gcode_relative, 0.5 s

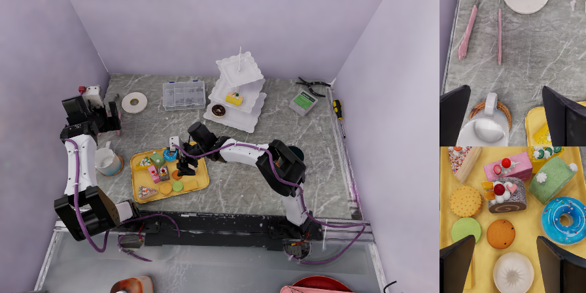R 215 155 69, -19 84 -51, 98 20 -4, 73. L 330 420 192, 77 12 -63, 16 -99 1, 82. Camera -161 -13 972, 46 1 -89, 4 -100 1

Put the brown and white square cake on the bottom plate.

T1 G91 G1 X-8.0 Y8.7 Z-6.8 A0.2 B-0.1 C1.6 S72.9
T2 G91 G1 X0.3 Y-0.3 Z-0.3 A0.0 B0.0 C0.0 S82.2
